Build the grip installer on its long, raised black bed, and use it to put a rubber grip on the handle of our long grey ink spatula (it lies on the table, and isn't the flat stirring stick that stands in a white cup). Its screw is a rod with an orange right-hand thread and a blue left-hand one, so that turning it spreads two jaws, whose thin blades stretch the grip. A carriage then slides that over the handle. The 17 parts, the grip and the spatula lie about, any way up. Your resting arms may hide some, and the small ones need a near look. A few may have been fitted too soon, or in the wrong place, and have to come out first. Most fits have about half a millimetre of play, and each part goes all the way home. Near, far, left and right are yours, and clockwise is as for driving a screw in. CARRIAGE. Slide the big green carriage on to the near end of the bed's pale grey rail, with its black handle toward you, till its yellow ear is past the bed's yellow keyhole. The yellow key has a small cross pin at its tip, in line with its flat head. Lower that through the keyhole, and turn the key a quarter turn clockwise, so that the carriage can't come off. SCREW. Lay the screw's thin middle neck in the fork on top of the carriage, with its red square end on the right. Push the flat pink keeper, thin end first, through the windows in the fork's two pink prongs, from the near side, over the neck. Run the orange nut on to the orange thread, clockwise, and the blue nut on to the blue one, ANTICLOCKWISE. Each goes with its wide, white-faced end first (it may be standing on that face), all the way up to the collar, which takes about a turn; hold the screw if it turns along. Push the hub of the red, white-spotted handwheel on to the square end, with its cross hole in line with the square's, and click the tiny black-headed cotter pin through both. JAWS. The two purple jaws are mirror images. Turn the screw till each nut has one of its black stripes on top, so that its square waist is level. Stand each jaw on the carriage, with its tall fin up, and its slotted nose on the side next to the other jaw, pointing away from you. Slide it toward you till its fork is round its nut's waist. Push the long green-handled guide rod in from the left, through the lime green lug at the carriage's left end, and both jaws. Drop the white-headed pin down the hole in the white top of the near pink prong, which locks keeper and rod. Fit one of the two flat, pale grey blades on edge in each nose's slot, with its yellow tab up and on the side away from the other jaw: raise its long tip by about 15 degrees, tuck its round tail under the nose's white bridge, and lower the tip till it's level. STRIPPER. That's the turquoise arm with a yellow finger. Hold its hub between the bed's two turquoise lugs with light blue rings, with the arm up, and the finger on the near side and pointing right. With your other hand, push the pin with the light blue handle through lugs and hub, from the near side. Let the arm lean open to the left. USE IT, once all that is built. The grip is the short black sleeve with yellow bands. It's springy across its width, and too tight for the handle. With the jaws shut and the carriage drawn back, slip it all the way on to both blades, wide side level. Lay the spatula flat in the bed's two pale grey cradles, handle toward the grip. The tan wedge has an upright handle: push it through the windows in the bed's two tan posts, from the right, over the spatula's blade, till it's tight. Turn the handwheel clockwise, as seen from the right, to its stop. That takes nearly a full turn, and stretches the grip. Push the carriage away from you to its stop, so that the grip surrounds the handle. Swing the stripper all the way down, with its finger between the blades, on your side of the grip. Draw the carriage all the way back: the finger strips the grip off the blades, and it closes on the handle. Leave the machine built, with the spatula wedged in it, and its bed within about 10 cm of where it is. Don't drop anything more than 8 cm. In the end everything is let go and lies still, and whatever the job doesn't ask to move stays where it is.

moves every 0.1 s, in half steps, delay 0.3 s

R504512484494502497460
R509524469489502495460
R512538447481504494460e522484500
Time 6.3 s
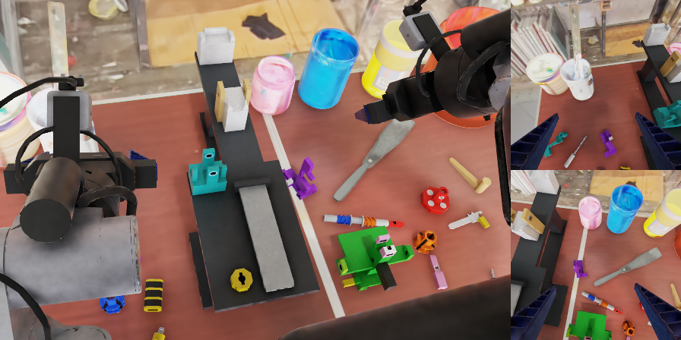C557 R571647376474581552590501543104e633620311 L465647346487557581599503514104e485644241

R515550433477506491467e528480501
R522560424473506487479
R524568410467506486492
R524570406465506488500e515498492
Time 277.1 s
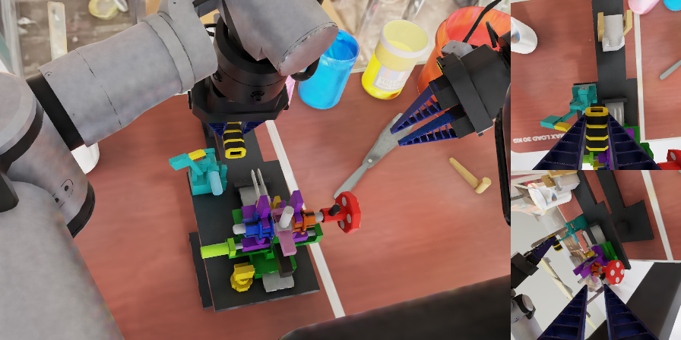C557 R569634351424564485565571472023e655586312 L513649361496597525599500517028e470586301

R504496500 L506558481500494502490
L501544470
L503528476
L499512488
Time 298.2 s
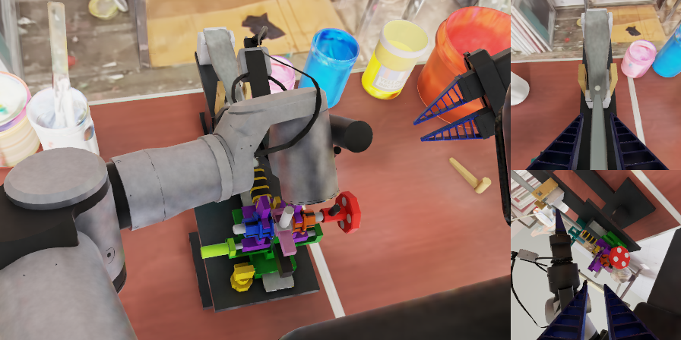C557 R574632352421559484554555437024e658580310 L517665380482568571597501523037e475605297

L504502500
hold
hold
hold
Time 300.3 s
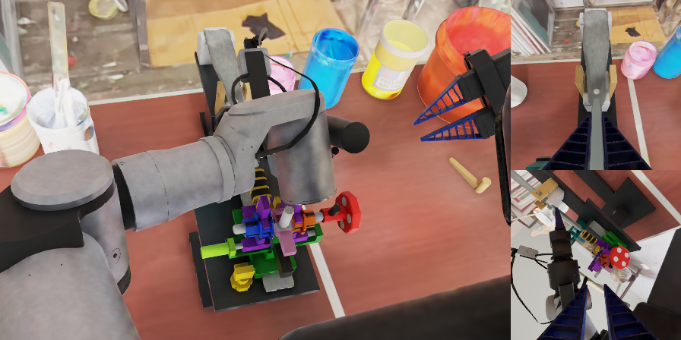C557 R574632352421559484554555437024e658580310 L517666382482568572597501523015e476606297

L500498500494500499490
hold
hold
hold
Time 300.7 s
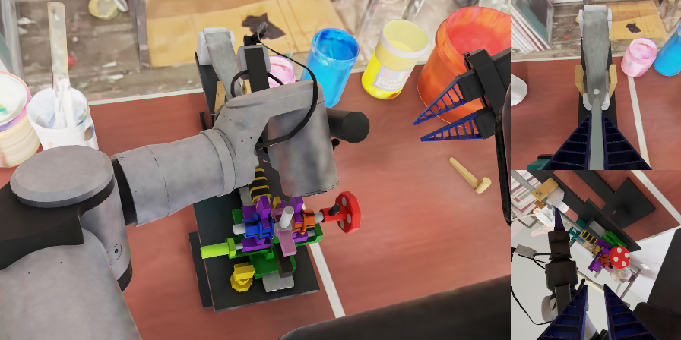C557 R574632352421559484554555437024e658580310 L517666381483570569597501523015e476605298

hold
L500500502
L500500504498500500490
hold
hold
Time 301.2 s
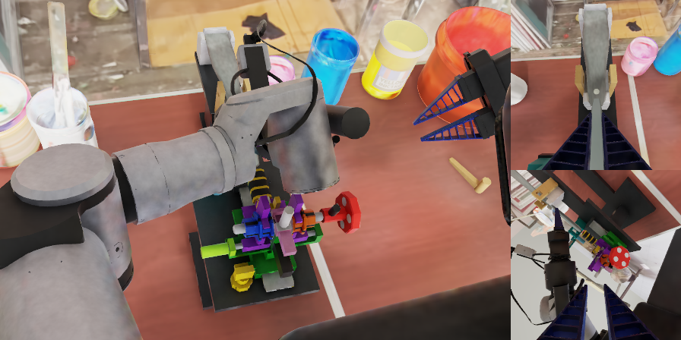C557 R574632352421559484554555437024e658580310 L517666381483571569597501523015e476604298

hold
hold
R515514506505498492516 L500500500500500498514
R531530509509498487516 L500500500500500500510
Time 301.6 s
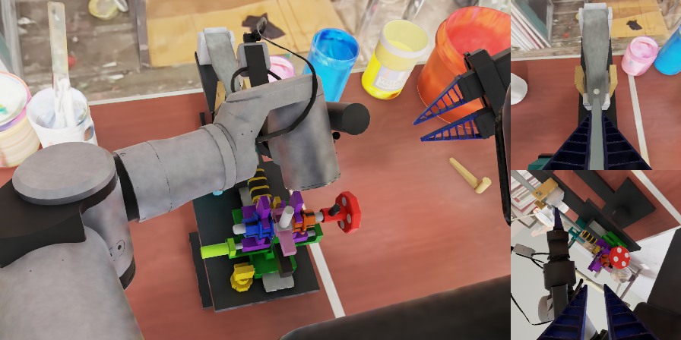C557 R574632352421559484554555437024e658580310 L517666382483571568597502523015e476604298

R552548518516498480510 L500498502500500500507
R568564524521496472500 L500496502
R581576529524496466500 L502490496
R589584532526496463500 L503484490
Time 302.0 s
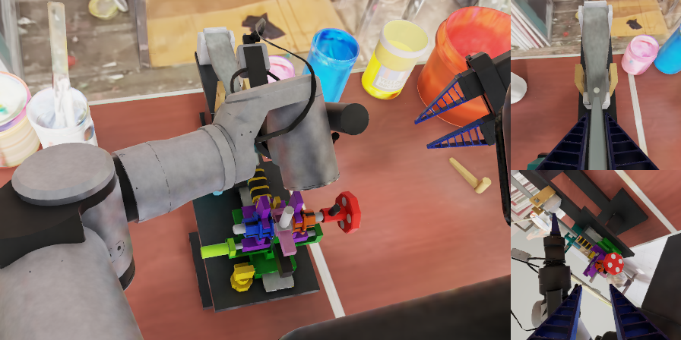C557 R577635353424563485557555439038e659580310 L517667381483572568597501523024e476604298

R593588530528494463500 L504472478
R593588528528494463500 L507464471
R593588528526494463500 L501458470494490485500
R592586526526494463500 L491456471485480470500
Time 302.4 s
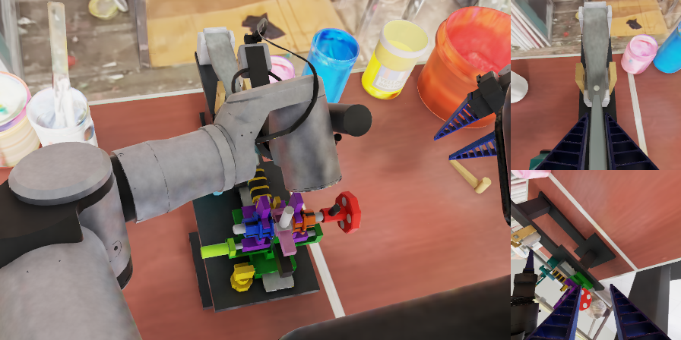C557 R593650360442581497571550451039e660577308 L517666380483572567597502523024e476604298

R591586528526494463500 L478452478476470459500
R592586526526494463500 L474454477471464451500
R590588526526494465500 L468452480471460449500
R590590524526494465500 L466456478469460448500
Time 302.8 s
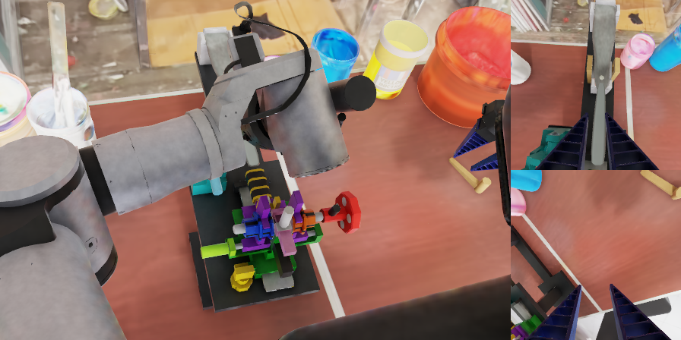C557 R616671368469594517587535465039e662577305 L517657373488580559594490533024e471601297

R584580521524496466500 L462464476469460448500
R576572518520496468500e497554490 L457472473469460448500
R561560515517496476500e495554489 L455484467469460448500
R551550512514498481500 L454492465469460450500
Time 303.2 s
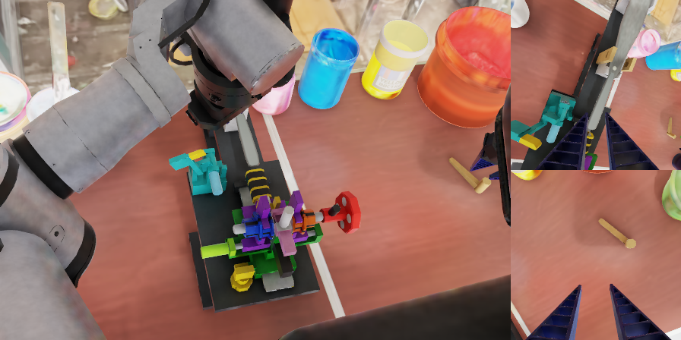C557 R635688375494593536595516474039e662582304 L512648367508592538573469561024e463598294

R539534508510498485500 L452500465467460450500
R526524503505498490500 L452504465467460448500
R514510502 L452510465469460448500
R506504501 L454514465467460448500
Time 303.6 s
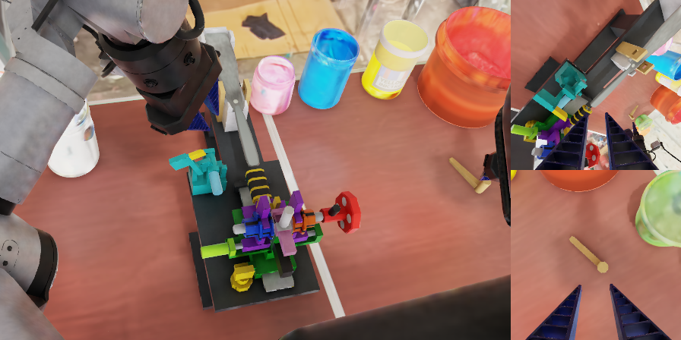C557 R646699378507588547597503478039e661591303 L505645361531592524543464583024e456600289

L457518469469464452500
L461520474472468459500
L468518478478474465500e484514466
L474514481483478472500e485510470
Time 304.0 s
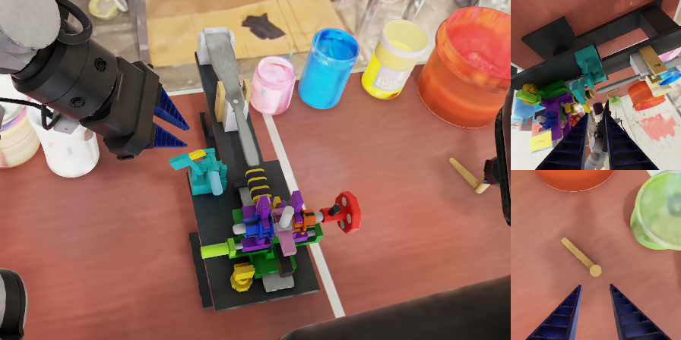C557 R649702379511587548598500478039e661593302 L495646352562577516501478598024e450606278

L479512486488484483500
L487508491491490487500
L492502497497494494500
L496502498
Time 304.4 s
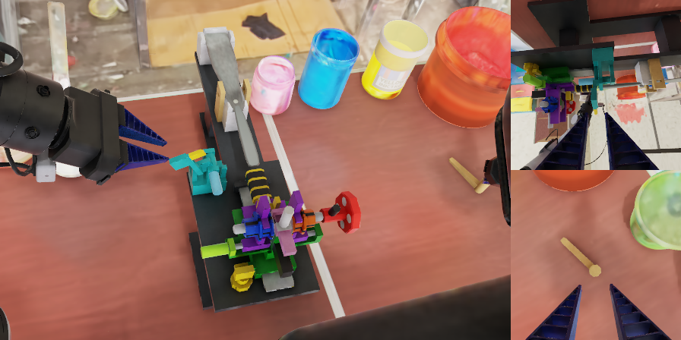C557 R649702379511587548598500478039e661594303 L490649348576563518481495598024e447610272

hold
hold
hold
R501512506
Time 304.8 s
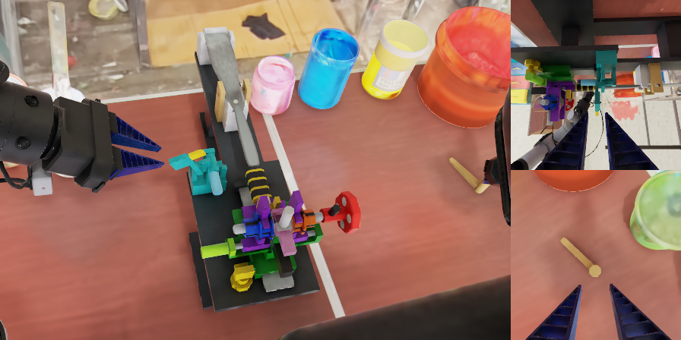C557 R649702379511587548598500478039e661594303 L489650347578560519477499597024e447611271

R502524514502498500500
R502530516
R506530517
R504524517
R505520513
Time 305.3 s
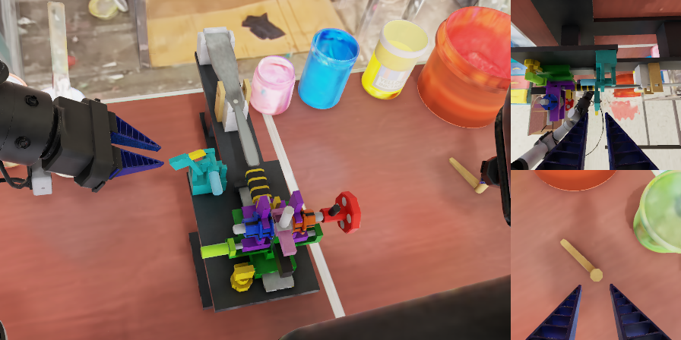C557 R649705381510586549598500480039e659597303 L489650347578560519477499597024e447611271

R503514508
R504510504
R502504502
hold
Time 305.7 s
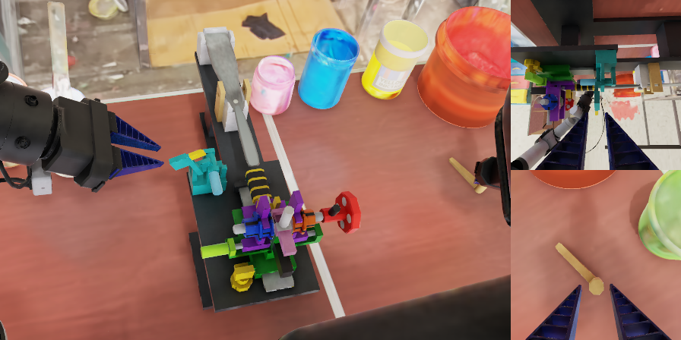C557 R650709383510586549598500480039e656601305 L488650347578560519477499597024e447611271

hold
hold
R500500500500500500460
R500500500500500500460
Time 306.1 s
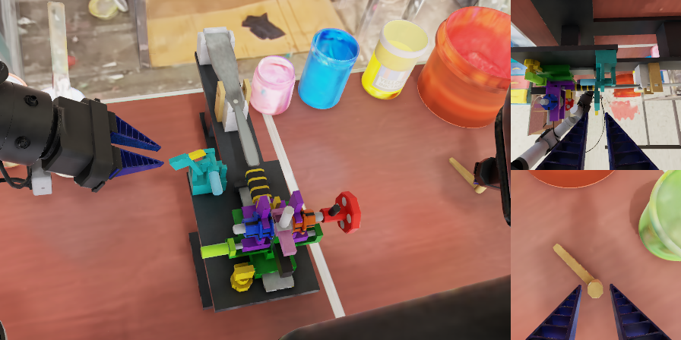C557 R650711384510586549598500480039e655602306 L488650347578560519477499597024e447611271

R500500500500502500475
R500500500500500500483
R500500500500500500483
R500500500500500500483
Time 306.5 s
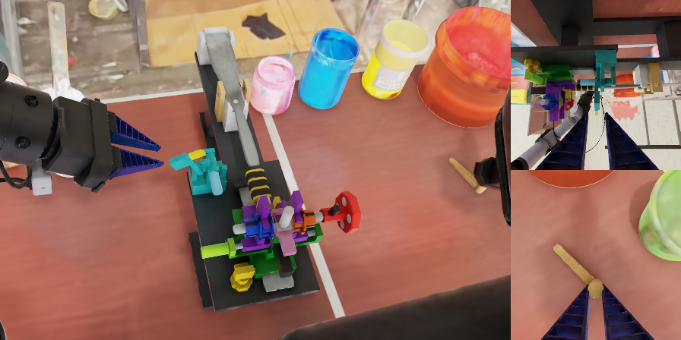C557 R650711384510586549598500479018e655602306 L488650347578560519477499597024e447611271

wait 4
R500476500
R500454500
R471442507500490500490
R439444509500480502490
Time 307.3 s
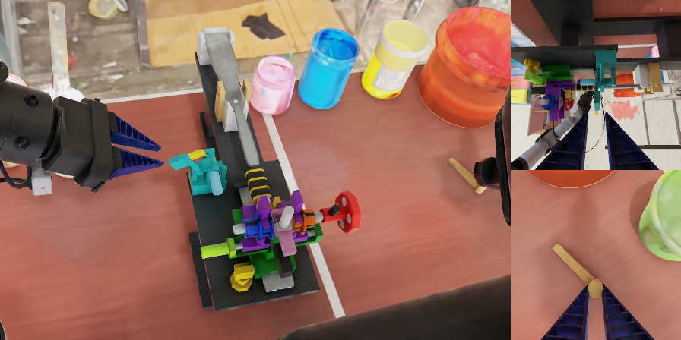C557 R650710384510586549598500479018e655601306 L488650347578560519477499597024e447611271

R400446517500468502490
R381448519500462500490
R367448522500460502490
R371448520500458502490
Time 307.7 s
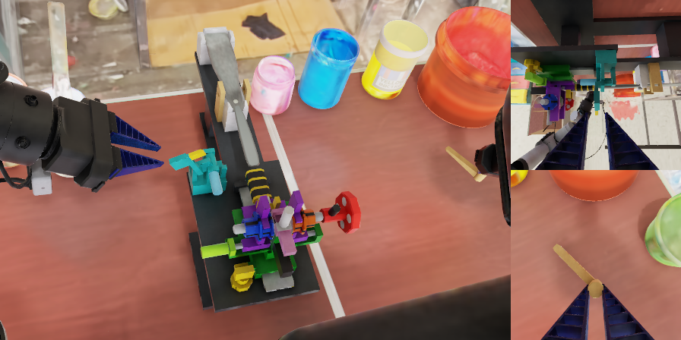C557 R642699385506587550599500489018e658594306 L488650347578560519477499597024e447611271

R371450520502458502490
R373450520502460500490
R371450520500460500490
R371448520500458500490e456512537
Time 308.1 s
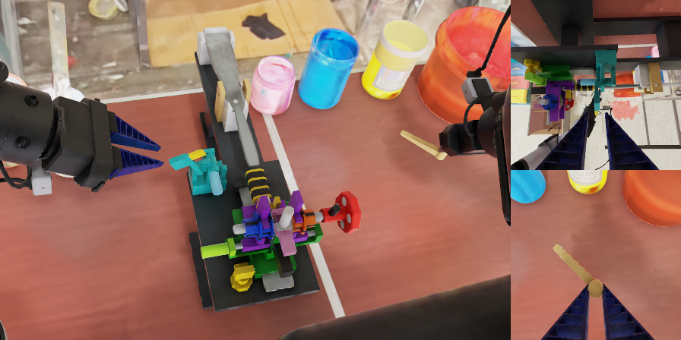C557 R619690389492587549599500515018e655591311 L488650347578560519477499597024e447611271

R373448522500460500490e449514539
R375446524502462502490
R377444525502460502490
R377446523500460502490
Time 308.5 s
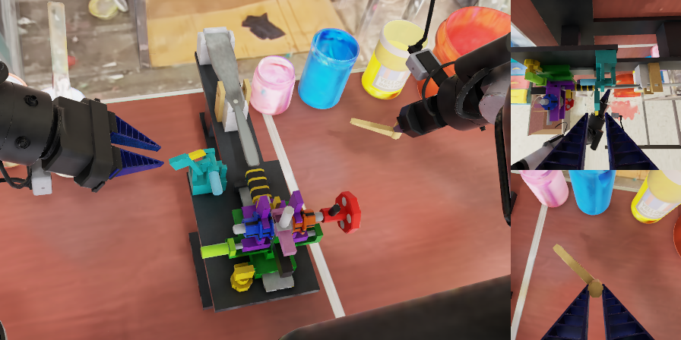C557 R593680392478587544589499545018e648592319 L488650347578560519477499597024e447611271

R387452522500464500490
R399456521502468500490
R422466516502476500490
R436470513500480500490
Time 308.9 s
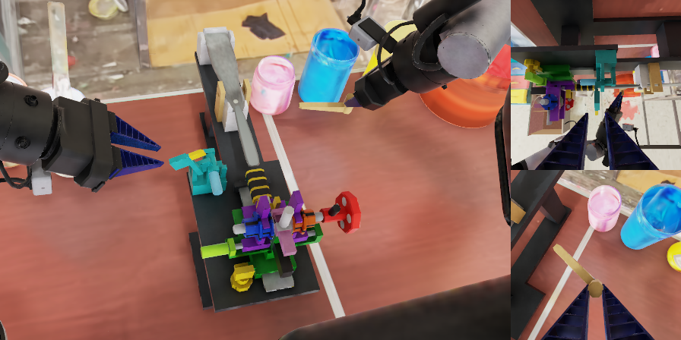C557 R563668397464587534569500573018e632593328 L488650347578560519477499597024e447611271

R455480509500486500490
R469484509500492502490
R489494505
R496496504
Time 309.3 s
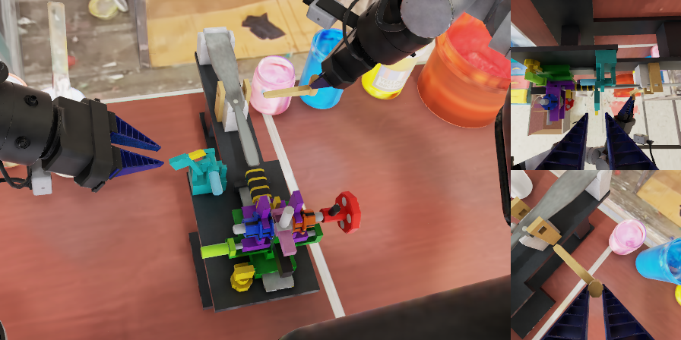C557 R547662399458587527554500584018e619591333 L488650347578560519477499597024e447611271

hold
hold
hold
hold
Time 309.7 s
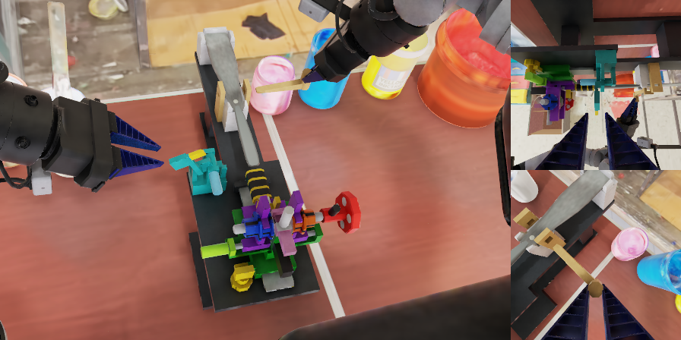C557 R545661400457586526552500585018e615591334 L488650347578560519477499597024e447611271

R490498497
R481498494
R484500496
R492500497
R496500500
R494502499
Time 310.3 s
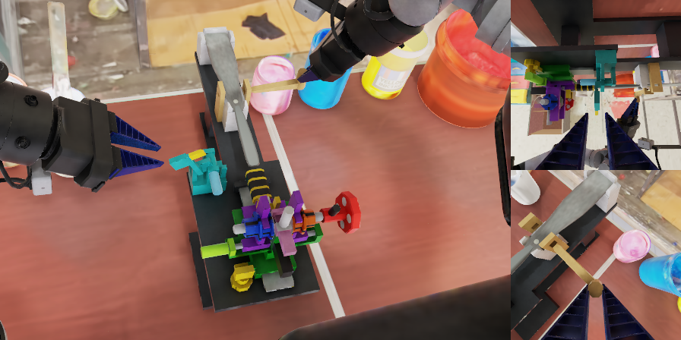C557 R542660399457586526552500585018e614591334 L488650347578560519477499597024e447611271

R494502499
R496502500
R486502496
R479502494
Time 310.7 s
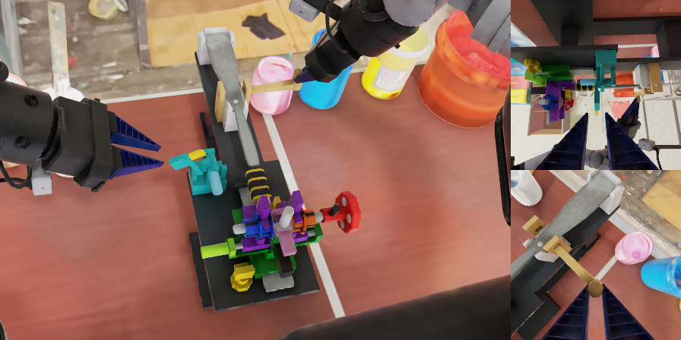C557 R541660399457586526552500586018e613591335 L488650347578560519477499597024e447611271

R473502493
R474502495
R486502496
R488502497
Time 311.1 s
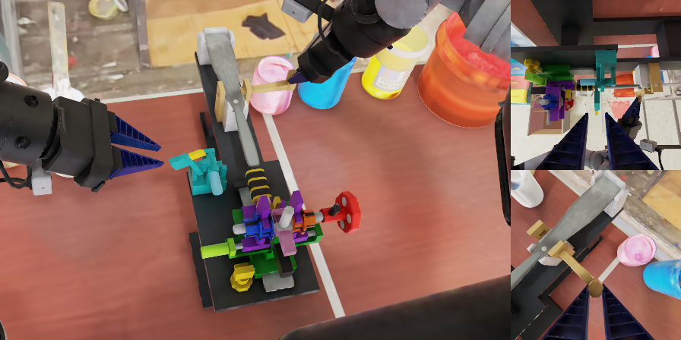C557 R538660398457586526552500585018e611591335 L488650347578560519477499597024e447611271

R484502496
R486502496
R488502497
R486502496
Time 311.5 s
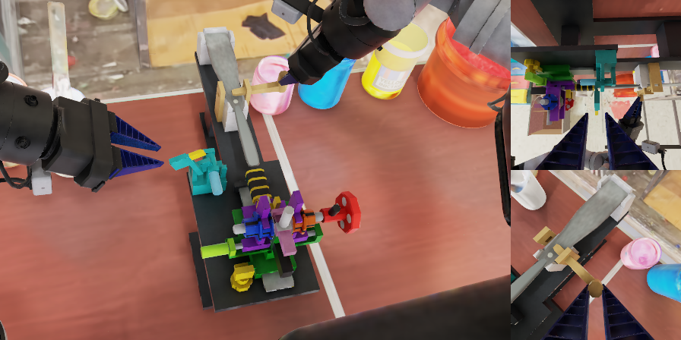C557 R534660397457586526552500585018e608591335 L488650347578560519477499597024e447611271

R486502496
R488502497
R488502497
R486502496
